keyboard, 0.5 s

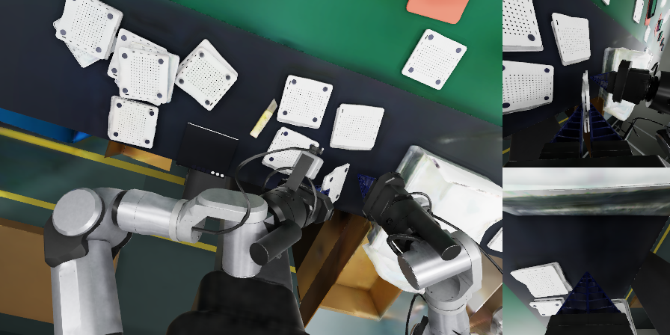R 277 732 -402, -14 99 5, -28 0 -96, 0. L 166 641 -384, 64 76 -12, 75 -65 -14, 12. Camera 767, 0 89 -46, 100 0 0

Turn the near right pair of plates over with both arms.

R> r1 w1 L> a44 r13 w19 e3 l3 x12
